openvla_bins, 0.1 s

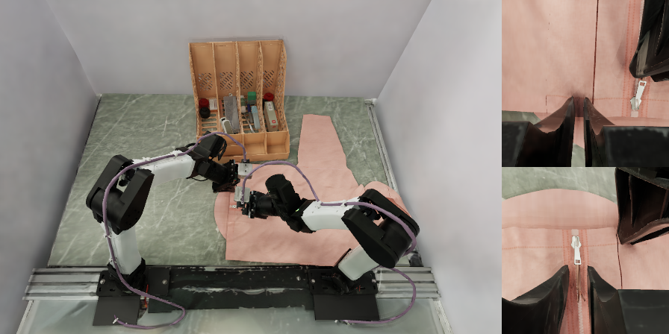R -21 127 982, -83 2 56, 13 -97 23, 18. L -55 71 1017, 69 38 61, -1 86 -52, 7. Camera 947, 3 -52 -86

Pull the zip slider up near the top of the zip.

130 127 128 129 128 128 0 128 128 128 128 128 128 0
